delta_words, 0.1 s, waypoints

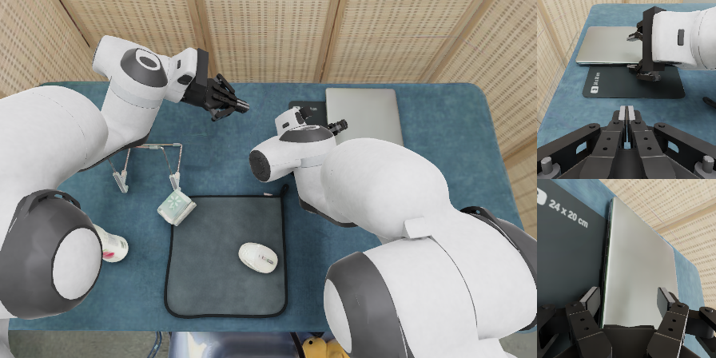R 192 802 460, 61 54 58, 66 -75 1, 61. L -57 710 471, 82 58 2, 2 0 -100, 1. Camera 845, 2 93 36, 100 -2 0

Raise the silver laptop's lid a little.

R right 16 up 26 near 4 cw 1 tipright 1 L tipaway 0 close 1
